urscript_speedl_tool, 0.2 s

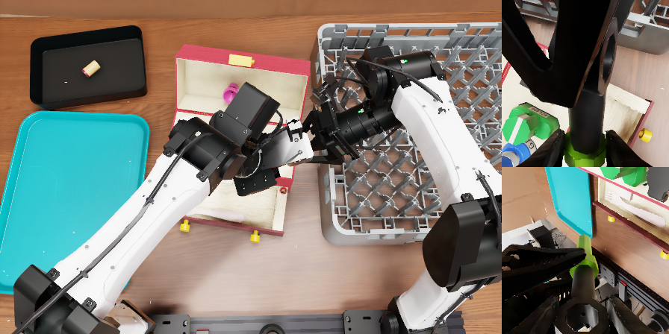R 82 672 263, -83 51 -24, 55 83 -13, 28. L 33 696 247, 39 90 20, 29 9 -95, 24. Camera 907, 1 94 33, 100 -1 0

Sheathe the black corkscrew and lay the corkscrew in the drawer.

speedl(in_tool([0.000, 0.001, -0.003, 0.00, 0.00, 0.00]), a=5) # right
rq_move(188) # right
speedl(in_tool([0.000, 0.000, 0.000, 0.01, -0.01, 0.00]), a=5) # left
rq_move(202) # left
